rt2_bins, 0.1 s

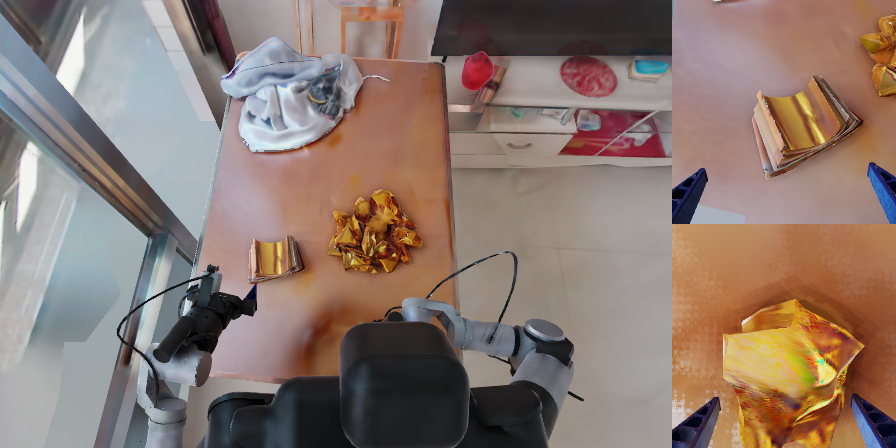R 202 -81 26, 5 9 -99, -62 -77 -10, 84. L 342 312 217, 78 -23 -58, -27 -96 3, 103. Camera 47 46 1258, 39 1 -92, -2 -100 -2

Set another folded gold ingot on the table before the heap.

0 127 127 136 128 128 128 46 128 128 128 128 128 128 0
